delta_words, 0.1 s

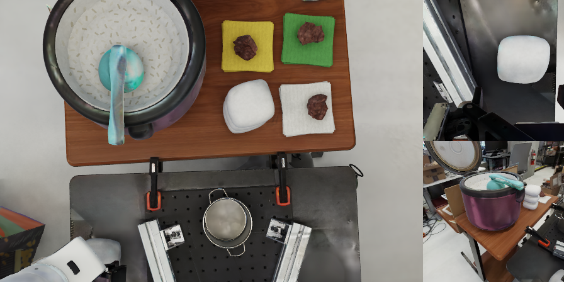R -193 905 -163, 13 99 2, -99 13 8, 87. Camera 1003, 2 100 7, 100 -2 0

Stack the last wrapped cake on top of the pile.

R left 12 down 27 near 7 tipnear 2 cw 2 tipleft 2 close 1
